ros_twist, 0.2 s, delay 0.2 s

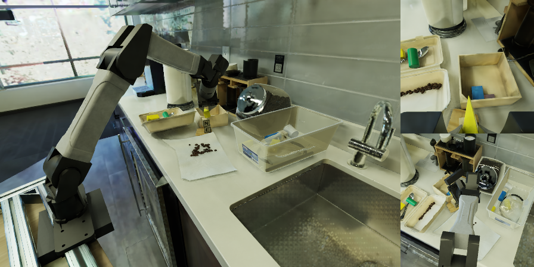R 531 211 115, 35 72 -60, 90 -43 1, 20. Camera 73 -462 418, 47 76 -45, 83 -56 -6

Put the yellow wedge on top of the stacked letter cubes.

twist: {linear: {x: 0.000, y: 0.003, z: 0.003}, angular: {x: 0.00, y: 0.00, z: 0.00}}
gripper: {position: 0.000}
